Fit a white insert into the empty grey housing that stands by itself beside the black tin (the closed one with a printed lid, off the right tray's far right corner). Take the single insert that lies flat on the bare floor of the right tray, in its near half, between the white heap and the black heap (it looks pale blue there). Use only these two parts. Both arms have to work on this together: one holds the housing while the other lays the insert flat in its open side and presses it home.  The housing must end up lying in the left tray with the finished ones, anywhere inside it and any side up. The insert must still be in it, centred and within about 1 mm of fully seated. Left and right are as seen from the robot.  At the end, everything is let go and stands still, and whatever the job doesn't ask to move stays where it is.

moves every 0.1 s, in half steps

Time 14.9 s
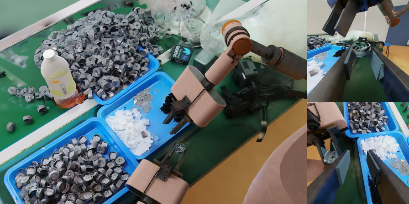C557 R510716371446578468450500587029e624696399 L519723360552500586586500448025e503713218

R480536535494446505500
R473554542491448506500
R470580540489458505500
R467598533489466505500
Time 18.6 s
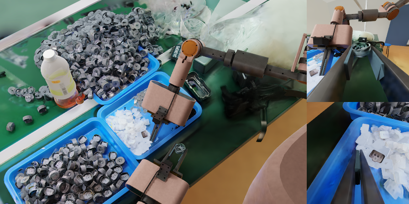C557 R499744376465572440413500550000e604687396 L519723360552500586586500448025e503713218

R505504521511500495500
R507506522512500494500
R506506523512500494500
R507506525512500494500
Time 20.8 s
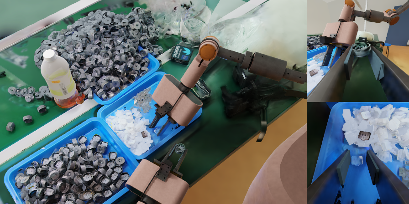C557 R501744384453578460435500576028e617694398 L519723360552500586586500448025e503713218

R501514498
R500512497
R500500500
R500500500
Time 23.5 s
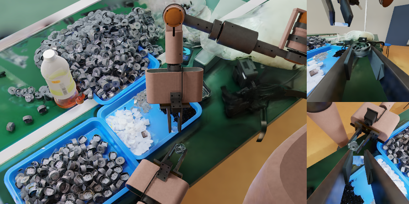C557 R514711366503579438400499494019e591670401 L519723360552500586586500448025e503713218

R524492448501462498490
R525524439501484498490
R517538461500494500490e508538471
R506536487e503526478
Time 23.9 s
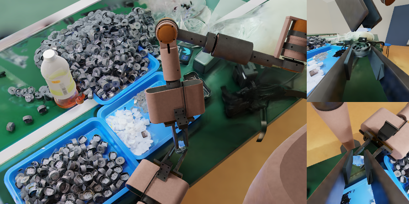C557 R518714356515579441403500476019e588671395 L519723360552500586586500448025e503713218

R500518497
R501504498
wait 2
R497502498
R496504495
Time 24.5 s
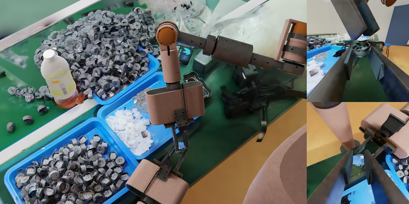C557 R518716356515579440403500476019e588673394 L519723360552500586586500448025e503713218

R498506496
R498506496
R498508499
R500508500
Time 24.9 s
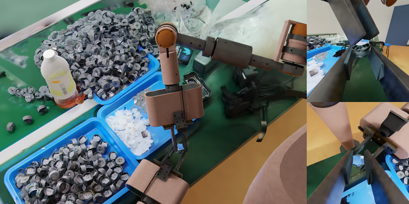C557 R518717356515579440403500476019e588673394 L519723360552500586586500448025e503713218

R500510500
R500510500
R500508500
R500500500
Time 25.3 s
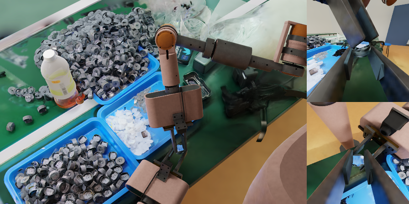C557 R518719355515579440403500476019e588673393 L519724360552501585585500448025e503713217

R500500500
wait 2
R500494500
R500486500
R502484501
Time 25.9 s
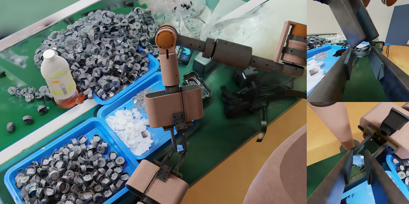C557 R518718355515579440403500476019e588673393 L519723360552500585585500448025e503713217

R503484500
R503490500
R500496500
hold
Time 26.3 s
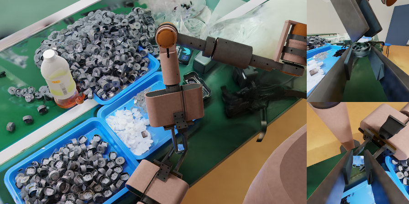C557 R518717355515579441403500476019e588673394 L519723360552500585585500448025e503713217

hold
R500502500
R501506498
R501508498
R500510500
R500510500
R500510500
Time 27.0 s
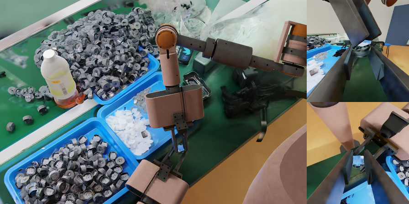C557 R518718355515579440403500476019e588673393 L519723360552500585585500448025e503713217

R500510500
R500512500
R500512500
R500500500
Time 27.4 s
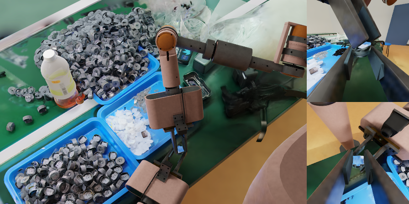C557 R518719355515579440403500476019e588674393 L519724360552501585585500448025e503713217

R500500500
R500500500
hold
R502498501
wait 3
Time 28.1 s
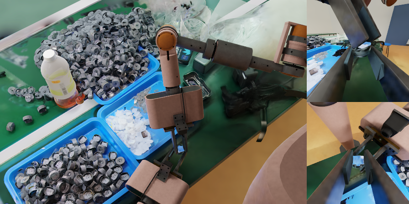C557 R518719355515579440403500476019e588674393 L519724360552501585585500448025e503713217

hold
R499502502
R498500503
R499500504
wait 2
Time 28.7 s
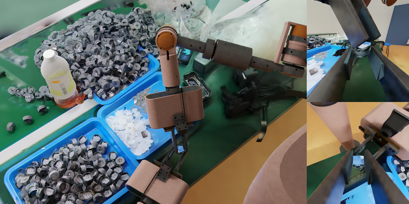C557 R518719355515579440403500476019e588674393 L519724360552501585585500448025e503713217

hold
hold
hold
R499498502
R500494503
R500496503
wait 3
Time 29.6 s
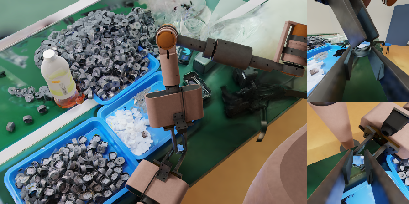C557 R518719355515579440403500476019e588673394 L519724360552501586586500448025e503713217

R498498499500500500515
R498500499500500500515
R500500500499500502508
hold
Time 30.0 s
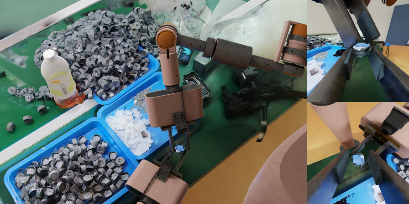C557 R518719356514579440403500476033e588673394 L519724360552501586586500448025e503713217

hold
hold
R501496498
R500492500
R498482499500508500500
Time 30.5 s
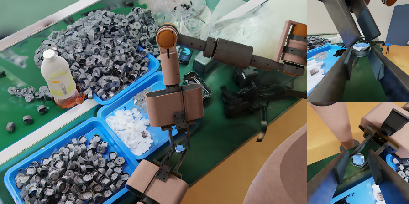C557 R518718356514579440403499476033e588673394 L519724360552501586586500448025e503713217

R498476499500514500500
R499480502499512502500
R500488500499510502500
R500494500
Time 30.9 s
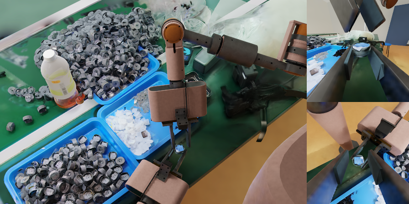C557 R518714356509579439401500485033e591675395 L519724360552501586586500448025e503713217

hold
hold
hold
R500500500500500500474
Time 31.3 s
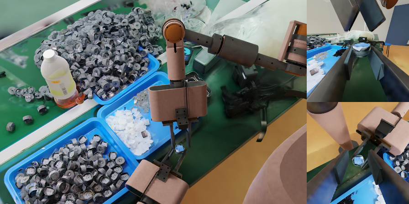C557 R518714356509579439401500485025e591675396 L519724360552501586586500448025e503713217

R500502500500500500474
R501506498500500500485
R500510497500500500492
R500512497
